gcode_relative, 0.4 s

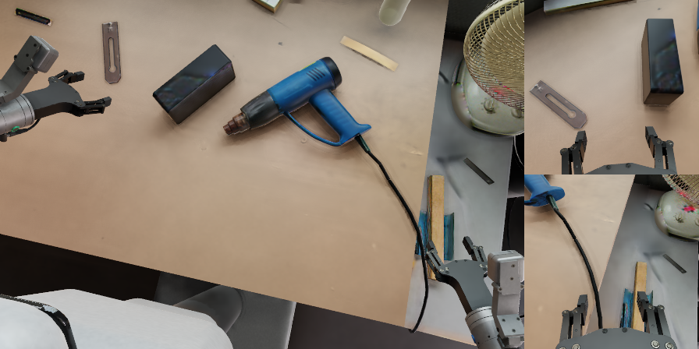R 269 -467 84, 77 24 -59, 30 -95 1, 60. L 425 264 141, 63 -36 -69, -51 -86 -2, 72. Camera 182 -166 857, 19 9 -98, 21 -98 -5

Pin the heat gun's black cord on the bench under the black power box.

T1 G91 G1 X-43.2 Y-9.9 Z-19.1 A0.1 B0.4 C-1.5 S52.7
T2 G91 G1 X12.8 Y-36.6 Z-3.1 A0.6 B1.4 C-1.7 S72.4
